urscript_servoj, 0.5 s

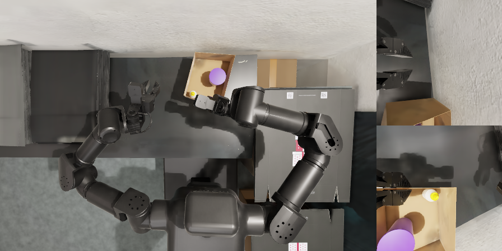R joints -88 -37 83 -110 -96 72 -8, 409 -11 150, 12 33 -94, 95 -30 1, 3. L joints -38 68 -30 -124 124 49 65, 489 237 202, 61 -7 -79, -12 -99 0, 28. Camera 374 39 1149, -8 3 -100, 0 -100 -3
servoj([-1.5411, -0.6407, 1.4509, -1.9248, -1.6839, 1.2563, -0.1447]) # right
rq_move(248) # right
servoj([-0.6643, 1.1797, -0.5165, -2.1667, 2.1598, 0.8510, 1.1334]) # left
rq_move(189) # left

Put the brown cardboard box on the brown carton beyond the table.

servoj([-1.5804, -0.7818, 1.5005, -1.8890, -2.0843, 1.1615, -0.5500]) # right
rq_move(255) # right
rq_move(184) # left
